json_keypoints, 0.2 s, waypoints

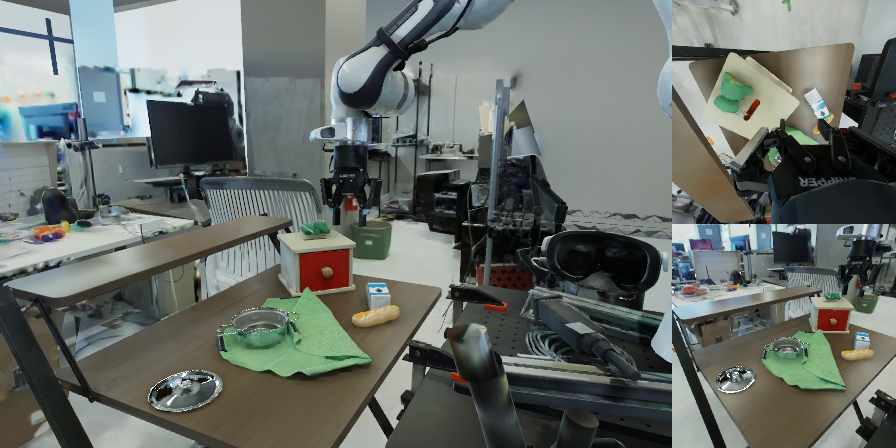R 602 -135 161, -6 13 -99, -100 3 6, 62. Camera 165 683 356, 49 -85 -21, -87 -50 0
{"arm": {"points": [608.7, -151.2, 279.7, 642.6, -136.2, 158.5, 560.9, -134.0, 163.6]}}

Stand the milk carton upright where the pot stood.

{"arm": {"points": [559.2, -140.0, 269.3, 591.0, -111.4, 149.9, 510.8, -127.8, 152.7]}}
